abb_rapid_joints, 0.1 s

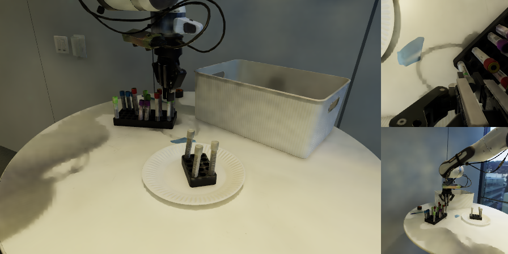R joints 3 3 -6 -114 0 118 26, 567 -31 104, 0 1 -100, 48 87 0, 16. Camera -57 -355 346, 83 34 -44, 39 -92 3
MoveAbsJ [3.0,3.0,-6.1,-113.7,-0.5,117.6,25.7], vmax, fine, tool0;
g_MoveTo 16.2;

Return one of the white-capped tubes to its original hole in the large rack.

MoveAbsJ [3.0,3.7,-6.1,-113.5,-0.4,117.9,25.7], vmax, fine, tool0;
g_MoveTo 0.1;
